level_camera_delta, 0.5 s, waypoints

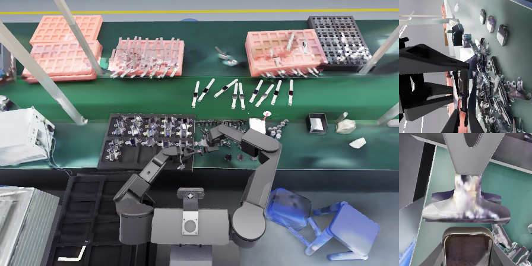R 24 1231 544, -23 97 -5, -25 -1 97, 36. L -49 1222 526, 97 17 16, -17 98 -3, 8. Camera 1352, -2 88 47, 100 2 0

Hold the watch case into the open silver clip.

R500500500500500500490 L508501502501495501492
